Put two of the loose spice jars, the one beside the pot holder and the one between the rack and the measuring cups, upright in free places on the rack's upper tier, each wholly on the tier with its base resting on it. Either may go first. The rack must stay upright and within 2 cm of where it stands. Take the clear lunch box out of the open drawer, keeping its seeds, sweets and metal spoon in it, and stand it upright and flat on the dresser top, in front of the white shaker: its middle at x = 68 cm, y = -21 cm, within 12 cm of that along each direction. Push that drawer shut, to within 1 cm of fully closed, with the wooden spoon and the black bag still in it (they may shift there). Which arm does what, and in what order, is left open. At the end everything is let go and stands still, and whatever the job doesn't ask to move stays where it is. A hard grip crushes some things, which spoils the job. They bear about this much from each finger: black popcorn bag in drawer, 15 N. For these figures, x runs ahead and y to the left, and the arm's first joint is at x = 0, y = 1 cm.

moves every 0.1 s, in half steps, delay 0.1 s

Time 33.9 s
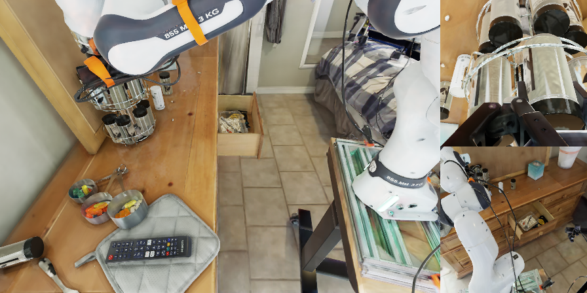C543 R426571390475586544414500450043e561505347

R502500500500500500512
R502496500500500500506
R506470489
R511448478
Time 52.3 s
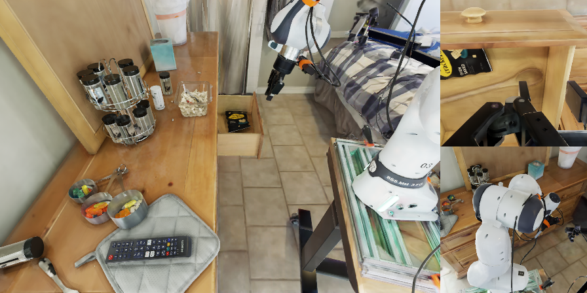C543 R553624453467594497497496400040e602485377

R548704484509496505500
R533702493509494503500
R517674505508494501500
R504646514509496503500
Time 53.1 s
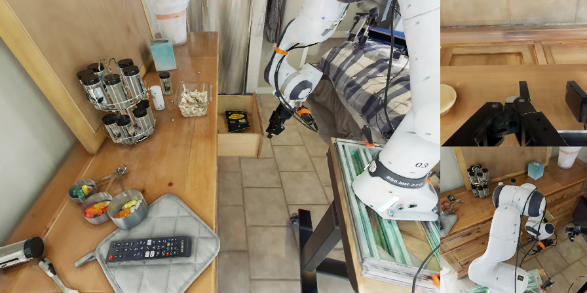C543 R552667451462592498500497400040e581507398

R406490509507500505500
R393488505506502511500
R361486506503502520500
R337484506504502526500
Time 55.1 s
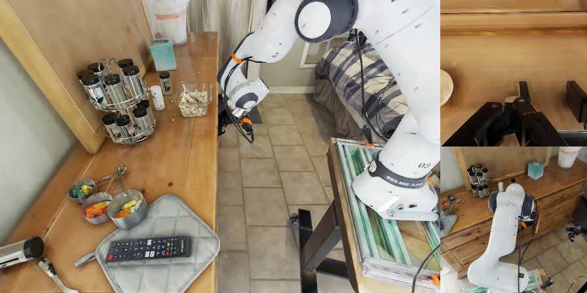C543 R484667453435576500499499400040e565526398

R445476501503498508500
R445474501503498508500
R445474501503498508500
R445474501503498508500
R445474501503498508500
R445474501503498508500
R464480500503498508540
R482484499503498508540
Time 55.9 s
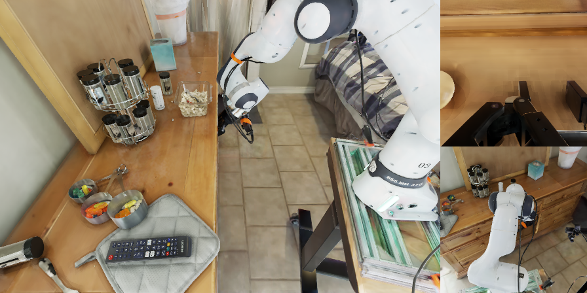C543 R484667453435576500498499400042e564527398

R522488498503498508540
R500500500500500500536
R500500500500500500527
R500500498500500498517
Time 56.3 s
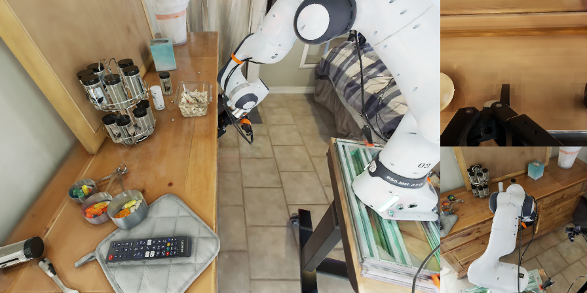C543 R484668454434575500498498400076e564527399

R504500497500500498508
R506500497
R508498497
R508496497
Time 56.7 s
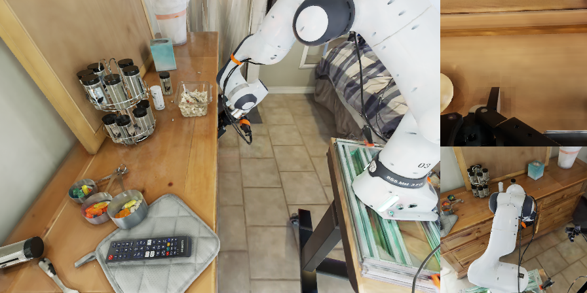C543 R483668454434575500498498400088e564528399

R508496497
R530496495
R552494496
R590480494
R623464495
R627448494
R620438489503498506500
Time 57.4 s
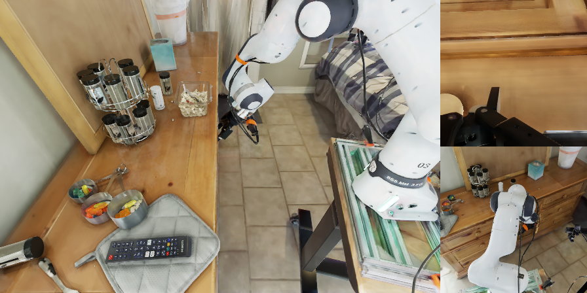C543 R495669455436577500497498400088e567524400

R595440485501498506500
R572446480501498506500
R544458481501498506500
R523468482503496506500
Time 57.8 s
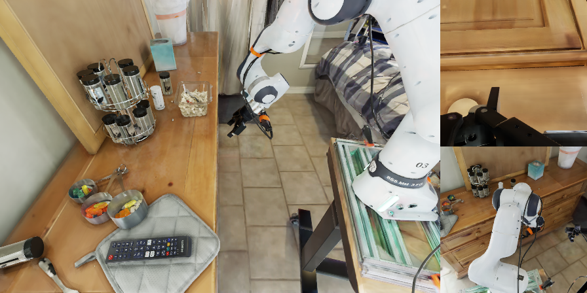C543 R507664455436577500497497400088e573517400

R512476484503496506500
R508480489503496506500
R509482491
R509482492
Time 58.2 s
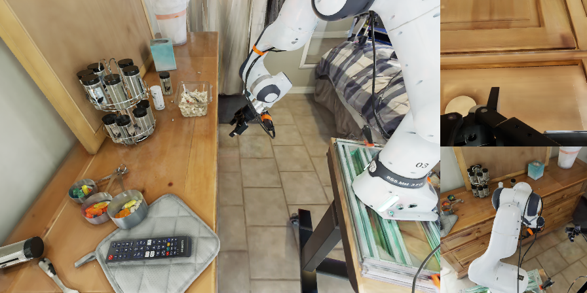C543 R508663453435576499498497400088e574515400

R507482495
R506484499
R502490500
R500496500
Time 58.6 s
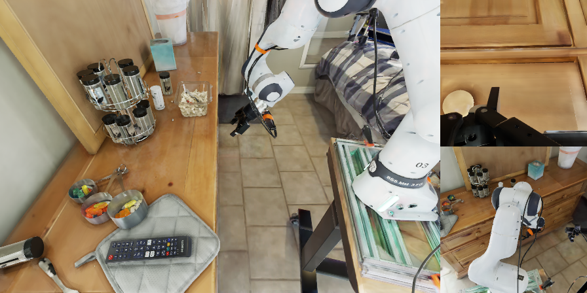C543 R509661453434575499499499400088e575514399

hold
R498504502
R498504502
R498504502
R498504502
R498504502
R498504502
R498504502
R498504502
R498504502
R498504502
R498504502
R498504502
R498504502
R498504502
R498504502
hold
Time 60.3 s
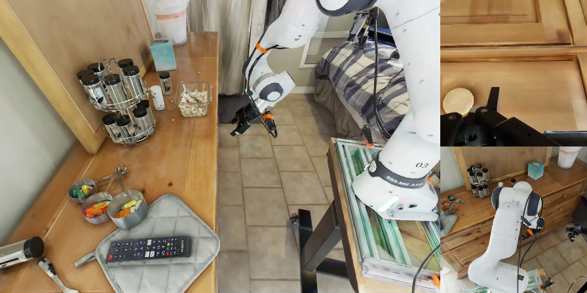C543 R509661452434575500499498400088e575513399

hold
hold
hold
hold
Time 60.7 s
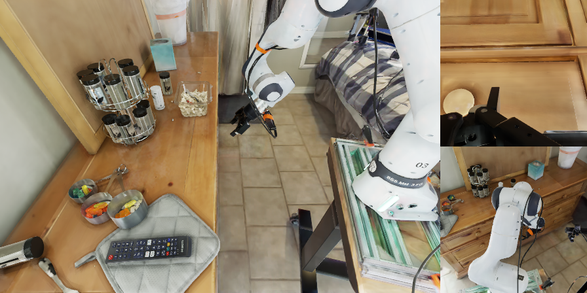C543 R509661453434575500499499400088e575514399

hold
hold
hold
hold
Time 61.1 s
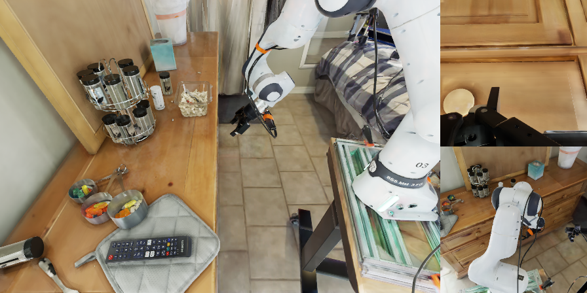C543 R509661453434575500499499400088e575514399

hold
hold
hold
hold
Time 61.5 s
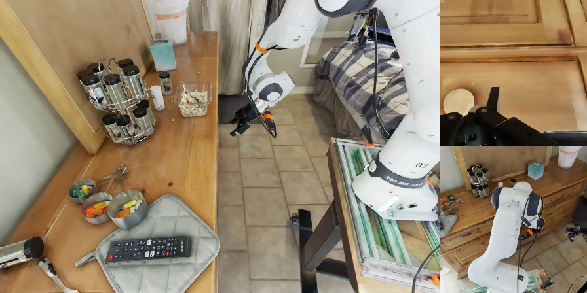C543 R509661453434575500499499400088e575514399

hold
hold
hold
hold
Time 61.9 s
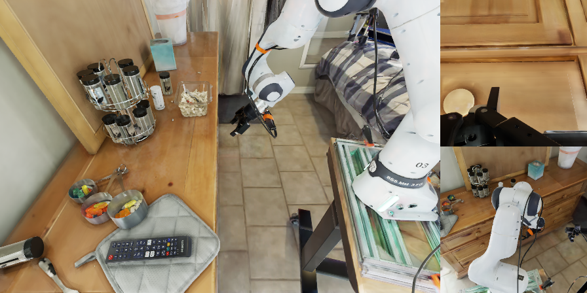C543 R509661453434575500499499400088e575514399

done
